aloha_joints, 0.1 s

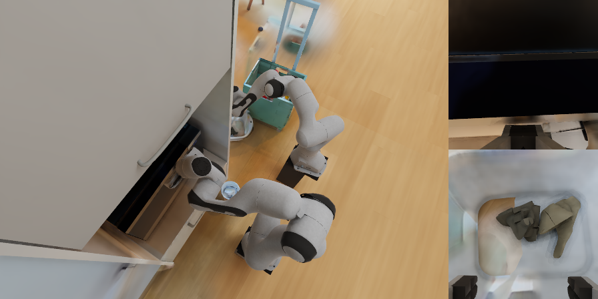R joints -33 76 18 -85 -31 152 -75, 596 -450 157, -4 9 -100, 86 51 1, 76. L joints 13 -30 -20 -153 -16 158 50, 472 251 729, 55 -1 -83, -1 -100 0, 0. Camera 74 488 1789, 23 -36 -90, -85 -53 0
[0.226, -0.515, -0.354, -2.664, -0.271, 2.751, 0.871, 0.00, -0.573, 1.331, 0.310, -1.477, -0.544, 2.659, -1.315, 0.98]

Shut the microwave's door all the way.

[0.228, -0.515, -0.356, -2.664, -0.271, 2.751, 0.868, 0.00, -0.581, 1.267, 0.309, -1.561, -0.547, 2.673, -1.299, 1.00]
